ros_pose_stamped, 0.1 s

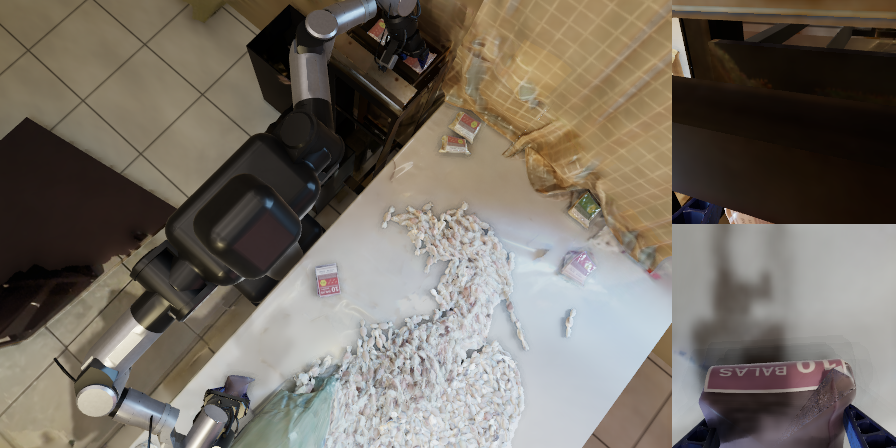R 214 -419 20, -5 10 -99, -89 -46 0, 65. L -49 718 164, 36 8 -93, -93 0 -36, 69. Camera 287 -33 1411, -13 15 -98, 75 67 0
right_pose: {position: {x: 0.2143, y: -0.4194, z: 0.0203}, orientation: {x: -0.854, y: 0.518, z: 0.046, w: 0.028}}
right_gripper: {position: 0.0646}
left_pose: {position: {x: -0.0493, y: 0.7181, z: 0.1635}, orientation: {x: -0.700, y: 0.690, z: -0.100, w: 0.158}}
left_gripper: {position: 0.0689}

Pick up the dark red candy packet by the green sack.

right_pose: {position: {x: 0.2145, y: -0.4193, z: 0.0205}, orientation: {x: -0.854, y: 0.518, z: 0.047, w: 0.028}}
right_gripper: {position: 0.0240}
left_pose: {position: {x: -0.0516, y: 0.7169, z: 0.1708}, orientation: {x: -0.699, y: 0.689, z: -0.102, w: 0.160}}
left_gripper: {position: 0.0687}
